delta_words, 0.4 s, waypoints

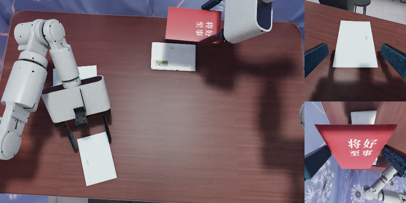R 139 598 345, -47 88 11, -10 7 -99, 90. L -178 748 58, 17 64 -75, -97 -4 -25, 93. Camera 785, 0 97 23, 100 0 0

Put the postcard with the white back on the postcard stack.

R right 0 tipaway 0 close 6 L down 14 away 4 tipaway 1 tipleft 2 open 1
